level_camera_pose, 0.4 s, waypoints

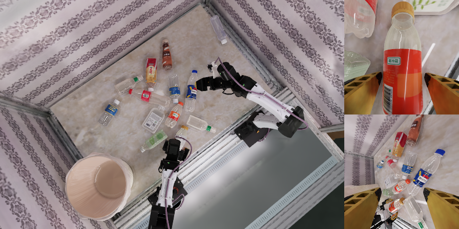R 147 1160 338, -73 67 15, 67 67 32, 79. L 29 1338 38, 19 89 42, 92 -1 -40, 81. Camera 1368, 0 99 16, 100 0 0
R537790335427567515567567532079 L507834259519589542592499460081

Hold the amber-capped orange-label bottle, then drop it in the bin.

L507834259519589542592499460040
